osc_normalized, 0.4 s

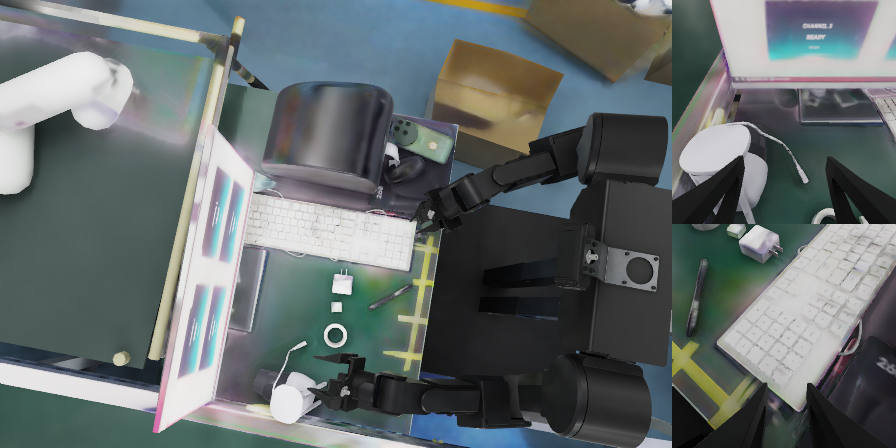R 258 -86 70, 53 43 -73, 62 -79 -2, 29. L 429 280 191, 91 1 -42, 1 -100 0, 62. Camera 424 126 1260, 2 -15 -99, -98 -19 1

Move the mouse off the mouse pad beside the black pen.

[0.018, -0.366, 0.025, -0.027, 0.029, -0.009, 0.39, 0.000, 0.000, 0.000, 0.000, 0.000, 0.000, -0.24]
